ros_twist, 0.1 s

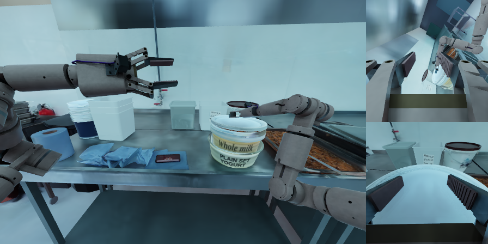R 709 -295 255, 92 10 -38, 11 -99 0, 81. L 378 32 466, 30 -95 4, -43 -18 -88, 50. Base. Head 0 19. Camera 44 1 452, 94 1 -33, 0 -100 -1

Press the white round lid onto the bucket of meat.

right_twist: {linear: {x: -0.008, y: -0.027, z: -0.017}, angular: {x: -0.04, y: 0.23, z: 0.03}}
right_gripper: {position: 0.081}
left_twist: {linear: {x: 0.000, y: 0.000, z: 0.000}, angular: {x: 0.00, y: 0.00, z: 0.00}}
left_gripper: {position: 0.050}
cmd_vel: {linear: {x: 0.000, y: 0.000}, angular: {z: 0.00}}
head: {pan: 0.00, tilt: 0.00}
